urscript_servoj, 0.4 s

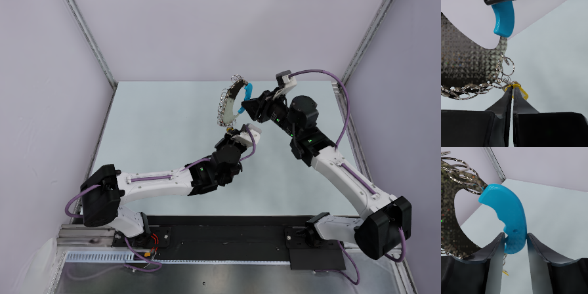R joints 28 70 59 9 -12 21, 343 -65 344, 76 65 -2, 60 -72 -35, 27. L joints -68 86 58 19 -54 21, 284 -11 266, 97 -23 -8, -24 -85 -47, 2. Camera -192 11 952, 52 2 -85, 1 -100 -1
servoj([0.4801, 1.2189, 1.0348, 0.1632, -0.2168, 0.3653]) # right
rq_move(174) # right
servoj([-1.1895, 1.5073, 1.0079, 0.3361, -0.9492, 0.3694]) # left
rq_move(249) # left

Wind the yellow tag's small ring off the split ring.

servoj([0.4519, 1.2336, 1.0467, 0.1725, -0.2635, 0.3584]) # right
rq_move(255) # right
servoj([-1.1867, 1.4974, 0.9634, 0.4086, -0.9130, 0.5266]) # left
rq_move(255) # left
